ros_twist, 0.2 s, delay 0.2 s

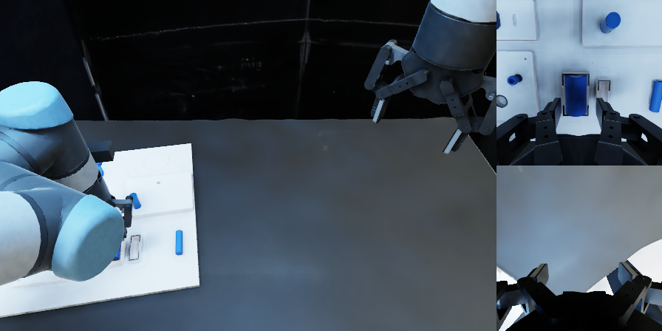R 337 -255 314, 0 1 -100, -67 -74 -1, 85. L 355 220 72, -1 0 -100, 11 -99 0, 42. Camera 22 -30 597, 68 -2 -73, -5 -100 -1

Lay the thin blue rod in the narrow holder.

right_twist: {linear: {x: 0.000, y: 0.000, z: 0.000}, angular: {x: 0.00, y: 0.00, z: 0.00}}
right_gripper: {position: 0.085}
left_twist: {linear: {x: 0.011, y: -0.203, z: -0.079}, angular: {x: 0.01, y: 0.02, z: -0.06}}
left_gripper: {position: 0.028}
